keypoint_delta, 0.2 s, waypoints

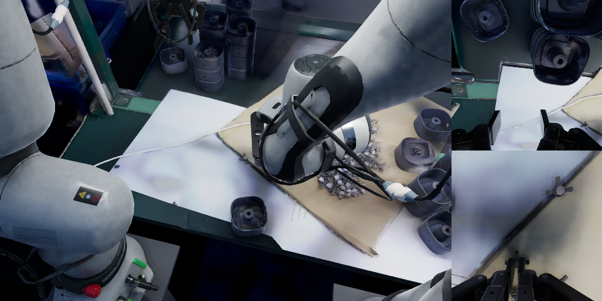R 142 708 408, -1 100 0, 0 0 100, 10. L -121 541 709, -2 96 -28, 99 -3 -17, 53. Camera 725, 0 83 56, 100 0 0

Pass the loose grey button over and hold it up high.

R502488498500500508500500490 L518490443523494509534514540
